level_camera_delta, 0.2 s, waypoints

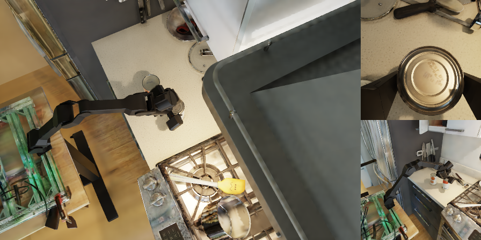R -24 1366 481, 52 80 30, 49 1 -87, 70. Camera 1466, 0 95 30, 100 0 0

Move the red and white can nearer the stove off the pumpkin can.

R499503500500500500465
